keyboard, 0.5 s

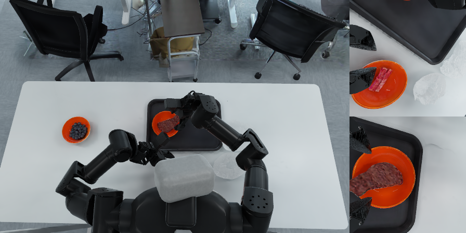R -26 1248 462, -44 90 -7, -15 0 99, 82. L -19 1253 254, 62 79 3, 45 -32 -84, 32. Camera 1350, -1 93 36, 100 1 0

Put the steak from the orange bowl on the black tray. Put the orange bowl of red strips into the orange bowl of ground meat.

R> x1 L> d1
